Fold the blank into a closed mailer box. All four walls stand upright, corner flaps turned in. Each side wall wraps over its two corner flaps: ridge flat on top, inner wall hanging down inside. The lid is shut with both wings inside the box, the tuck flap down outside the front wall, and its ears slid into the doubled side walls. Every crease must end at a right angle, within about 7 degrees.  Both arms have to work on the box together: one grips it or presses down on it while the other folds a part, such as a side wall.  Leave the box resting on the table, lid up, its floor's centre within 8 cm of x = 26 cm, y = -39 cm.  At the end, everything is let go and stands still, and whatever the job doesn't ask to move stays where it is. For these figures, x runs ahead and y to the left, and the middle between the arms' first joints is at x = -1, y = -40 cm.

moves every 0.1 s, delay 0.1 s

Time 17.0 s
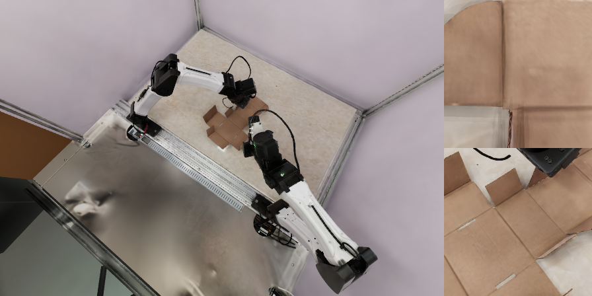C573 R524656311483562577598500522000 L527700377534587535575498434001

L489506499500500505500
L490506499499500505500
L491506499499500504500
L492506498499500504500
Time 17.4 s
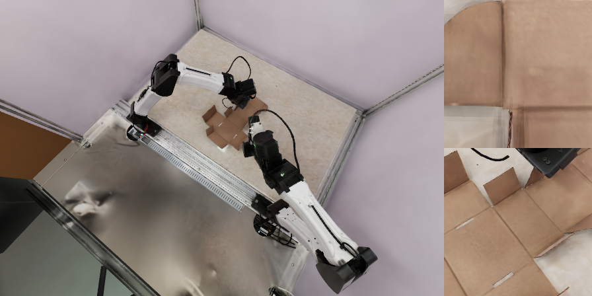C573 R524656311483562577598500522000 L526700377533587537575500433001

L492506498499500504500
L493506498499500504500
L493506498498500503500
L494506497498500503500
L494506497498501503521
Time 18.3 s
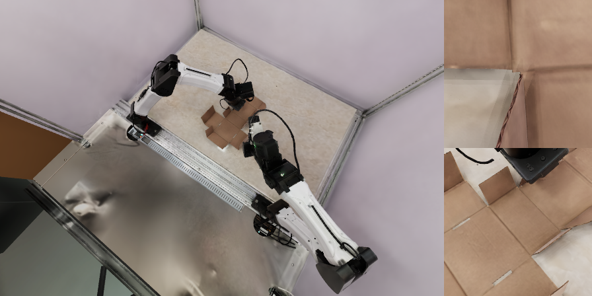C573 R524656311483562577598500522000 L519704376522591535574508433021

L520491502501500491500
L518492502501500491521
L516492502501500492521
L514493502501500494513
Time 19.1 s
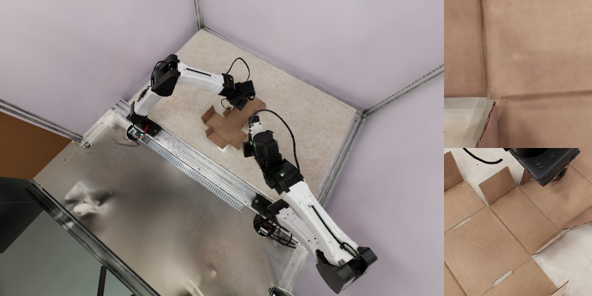C573 R524656311483562577598500522000 L523702376529589535574502433042

L498480494501500499500
L495472491
L492465490502499499500
L491456487502499499505
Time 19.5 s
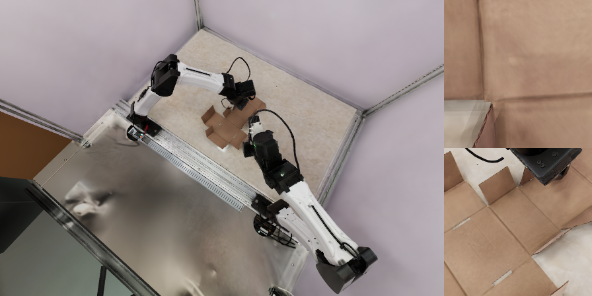C573 R524656311483562577598500522000 L524702376530589535574502433042

L492447487503499497505
L485448481502495495494
L475456474500491494492
L467466469499488495494
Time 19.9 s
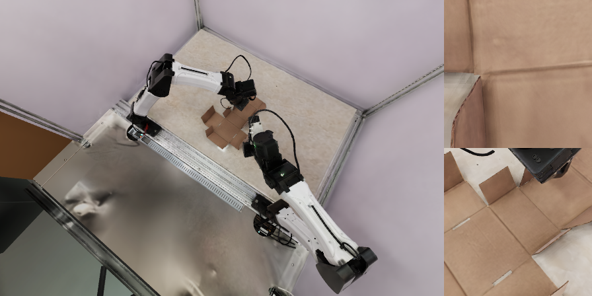C573 R524656311483562577598500522000 L523693371532588536573501432041

R503506507498504502514 L460477466498487496490
R507511514496508505509 L460482467497485496490
R510516520495511507507 L460485470497485496494
R511517525494514509504 L461483471497484495490
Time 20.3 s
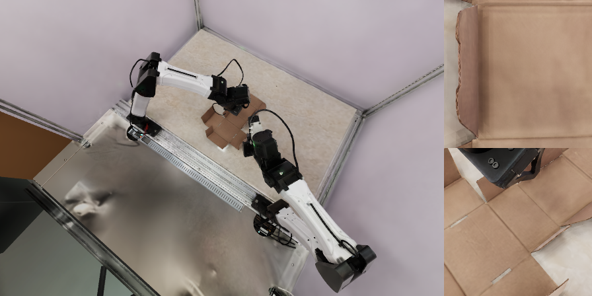C573 R525658312485564576598500519010 L515687359533588535578496438029

R511514527495515511506 L461482471498483495490
R508510527496515512505 L461482472498484496494
R510509532497517514508 L465489475497481495493
R511507536497519515508 L468497480496478494493
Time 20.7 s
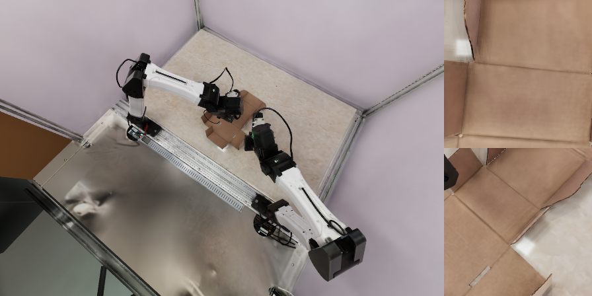C573 R530667318492570571600506505015 L508684347534587535584489447018

R513510540497521516512 L471503483495475494491
R513512541496522517508 L472506484494474493495
R513513541496522517512 L474505483494474492490
R513513541496522517508 L474505483494475492494
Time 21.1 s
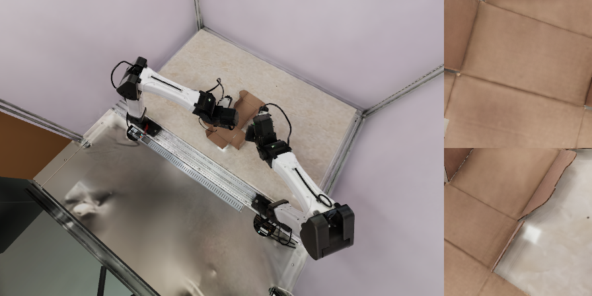C573 R534674327498575566597516485029 L502686339532588535591481464003

R513512539496521516512 L482514487496477492500
R513512536496521515508 L490523492497480493500
R510509529497517513506 L494526498498484494500
R510510527497517512508 L495522502500489497500
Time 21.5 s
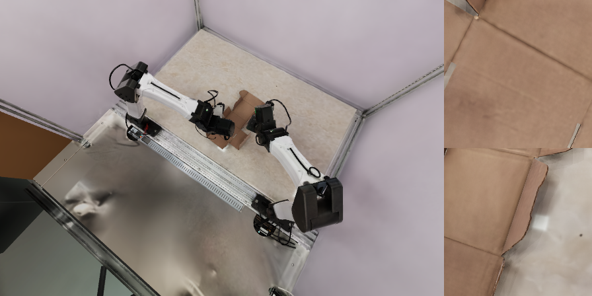C573 R539680337501579561590526464041 L500690333533588535594472483000

R510511524496516512508 L493517504502493500500
R511511524496515511505 L492509505503495501500
R509509516496511509500 L490506505503496501500
R508508512496510507508 L490506505504497502500
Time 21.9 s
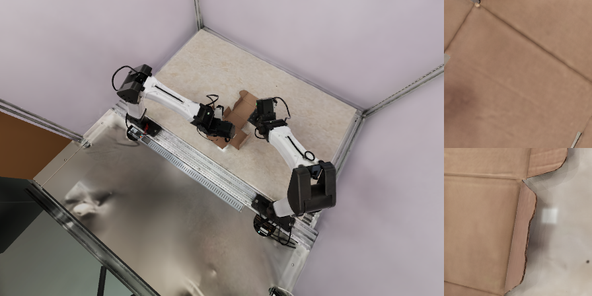C573 R541684344502581558582532452049 L501693333533588535594469489000

R506507510496509506508 L489506505504498502500
R506507511496508506506 L490505505504498503500
R507508510496508506500 L491504505503499503500
R508508508496507505500 L495501504
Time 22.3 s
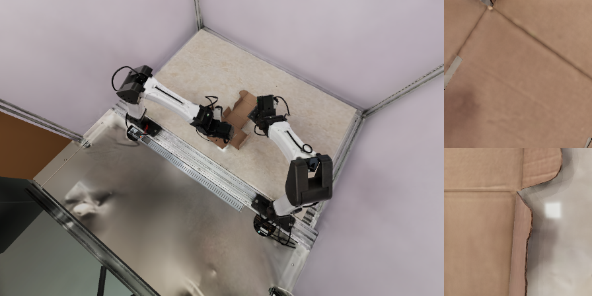C573 R542686347503583556577534446056 L499694333532587537595469490000

R507506508496507505500 L496501502
R507506508497507505500 L497501502
R507506507497507505500 L497501501
R506505505497505504500 L498501500
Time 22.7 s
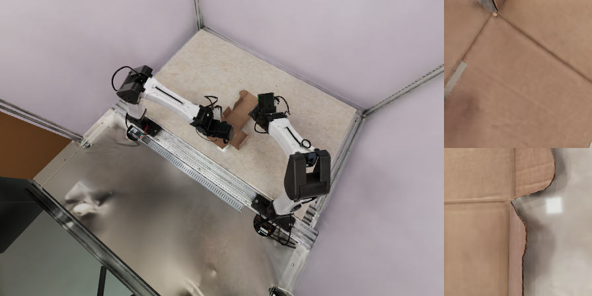C573 R544688350503584554573536441056 L499694334532587539595470490000

R505503503497504503500
R504501502498503502500
R503501501498502502500
R503501501498502501500
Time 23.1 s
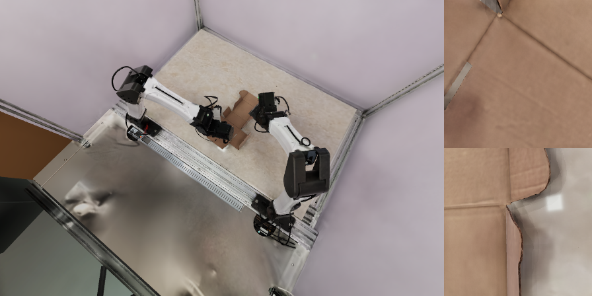C573 R544688350503585553571536439056 L498695334531587539595470490000

R503501501498502501500
R503501501
R503502500
R502502500
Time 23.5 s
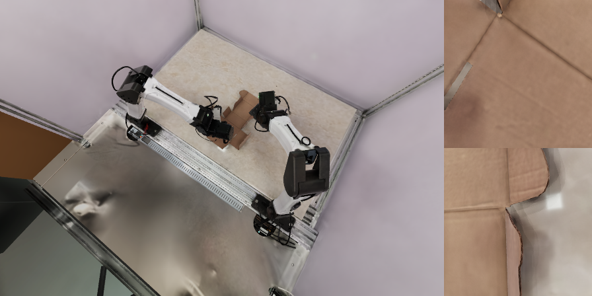C573 R545688351503585552570536438056 L498695334531587539595470490000

hold
hold
hold
hold
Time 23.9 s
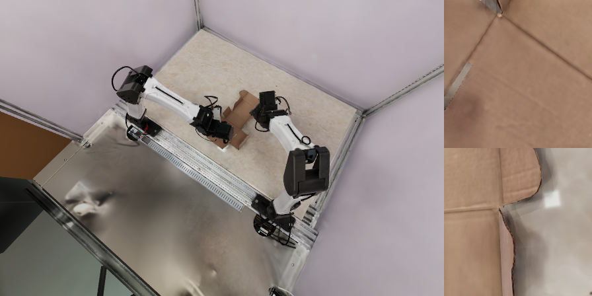C573 R545689350503586551569535437056 L498695334531587539595470490000

R497511507501499500500 L502509501499499500500
R495522514501498500500 L503517502499498500500
R495521514 L502517503
R494521516502497500500 L504519503499497499500
R493514518504496500500 L506515502499497497500
R493510521505496500500 L509513501499497497500
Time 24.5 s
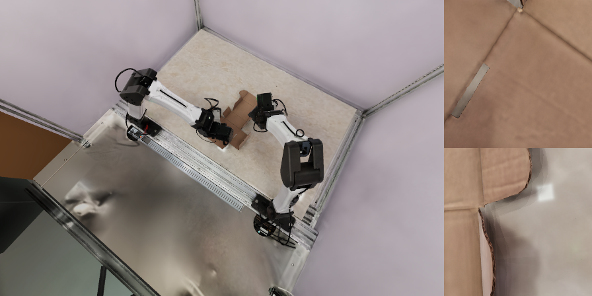C573 R544698352502588548569533436056 L497700334528587540596473490000

R493509518505496500500 L508511502499497497500
R493504514501496496489 L508511503499497497500
R493499511497496491489 L508509503499498497500
R494496509497497491492 L507507504499498497500
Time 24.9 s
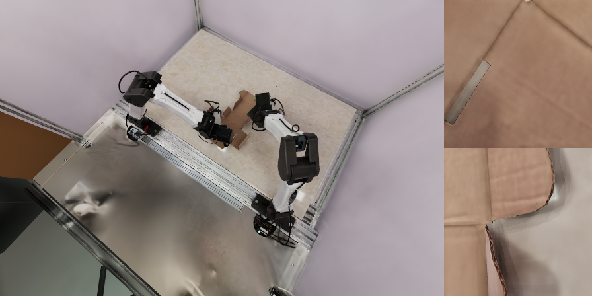C573 R544701357502587549570534437050 L498704334528587540596473492000

R495499503494497489488 L507507505499498497500
R496505494491497487488 L506508505499498497500
R498507494490498487492 L506509506
R499507494489498484489 L505509505
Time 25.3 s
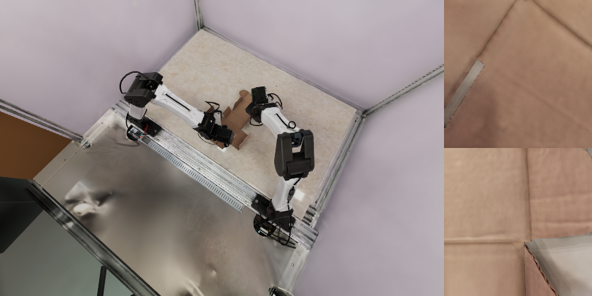C573 R542700361506588546572528437035 L499705334529587540596472492000

R500507493487498483490 L504509505
R500506494486498481484 L504509505
R501507492485498480489 L503509504
R503506488487498484486 L503509504
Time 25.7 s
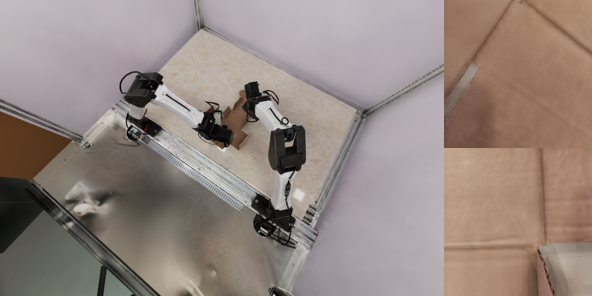C573 R540700363516591539575514435020 L499705334530586540595471492000

R505506486490498488492 L503509504
R507504485493498491500 L503509504
R506501490496498493500 L503509505
R504500493497498494500 L503509504
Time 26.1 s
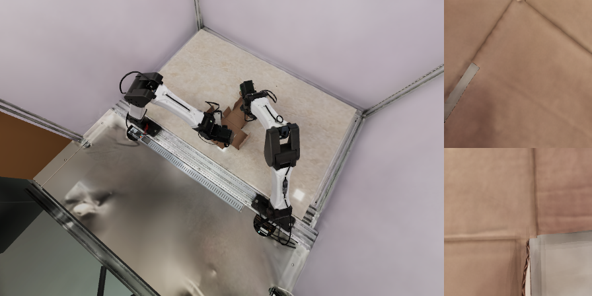C573 R540702361523592532575504435008 L499705334530586540595470492000

R503500494498498495500 L502509504
R502500495498498495493 L501509504
R500500496499498497493 L501509504
R500500497 L500509503
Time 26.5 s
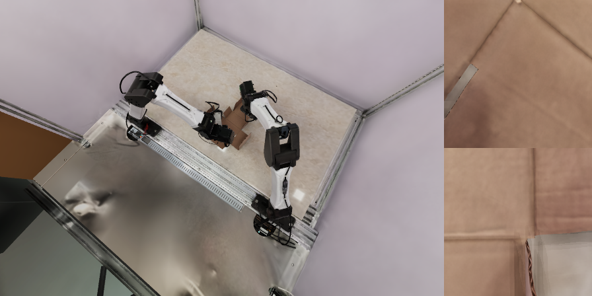C573 R541702360526592531576500435002 L500705335531586540595469492000

R500501497 L499509503
R500501497 L498509503
R500501497 L498509503
R500501497 L498509503
R500501497 L498509503
R500501497 L498509503
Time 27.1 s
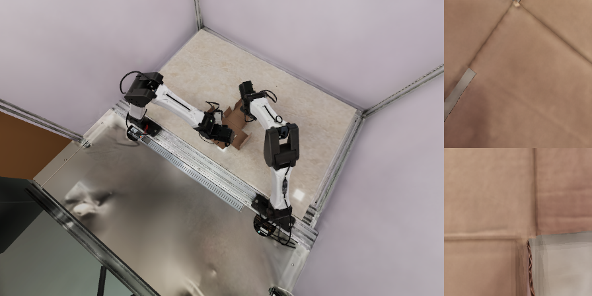C573 R541702360527591531576500435001 L500705335532586540595468493000

L497509503
L497509503
L497509503
L497509503499500503500
L497509503499500503500
L497509503499499503500
L497509503499499503500
L497509503499499503500
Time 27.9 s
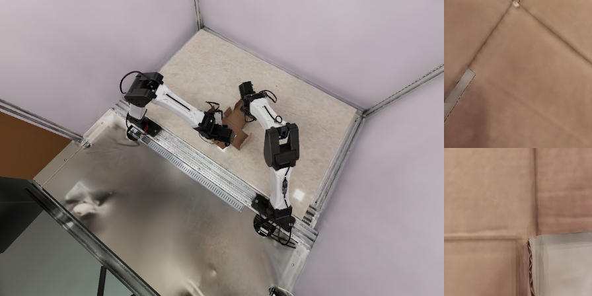C573 R541702360527591531577500436001 L501705335532586540594468493000

L497509503499499503500
L497509503499499503500
L497509503499500503500
L497509503499500503500
L497509503499500503500
L497509503499499503500
L497509503499499503500
R499495498 L497509503499499503500
R499491498498500500500 L497509503499499503500
R498485497 L497509503499499503500
R497480496497500500500 L497509503499500503500
R495476495496500500500 L497509503499500503500
R492475493495500500500 L496509503499499503500
R489476490494500501500 L495509503500499504500
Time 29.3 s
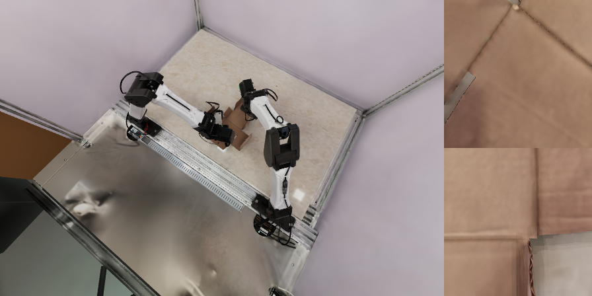C573 R541698360527592529577497436001 L501705334533586540594467493000

R488478489494501502500 L495509504500499504500
R487483487493501504500 L494509504500499504500
R486487486493502505500 L494509504500500504500
R489492490495502504500 L494509504500500504500
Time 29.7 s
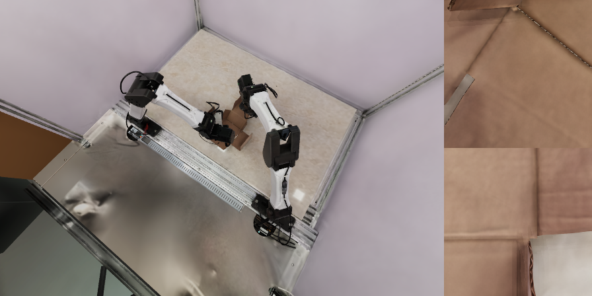C573 R538692356525594523578495437001 L501705334533586539594467493000

R490495491495502504500 L494509504500500504500
R491497492495502504500 L494509504500499504500
R491498493495503504500 L493509504500499505500
R492499495496503504500 L493509504500499505500
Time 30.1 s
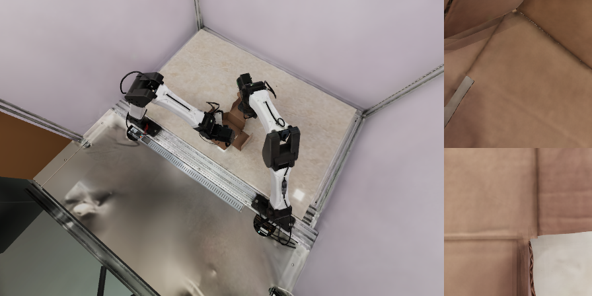C573 R535690352520597517579494438001 L502705334534585539594466493000

R493500498497503504500 L492509504500500505500
R494501499497503504500 L492509504500500505500
R494501500498504503500 L492509504500500505500
R495502503499504502500 L491509504500500506500
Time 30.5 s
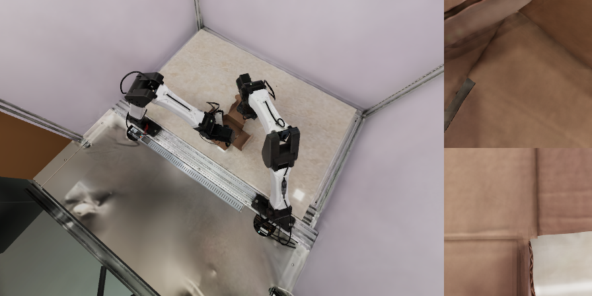C573 R533690349516598511579494439001 L502705334535585539593465493000

R497502505500504501500 L490510504500500506500
R498502507501504501500 L490510504500500506500
R498502507501504500500 L490510504500500506500
R498502508502504500500 L490510504500500506500
